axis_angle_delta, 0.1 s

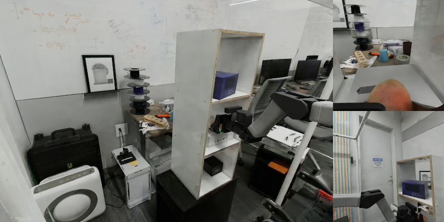R 664 -149 -195, 98 -15 -10, -15 -99 0, 74. Camera 88 553 239, 79 -48 -38, -51 -86 3

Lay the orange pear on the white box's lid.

position: 0.0 0.0 0.4; rotation: -0.37 -0.93 0.00 0.6
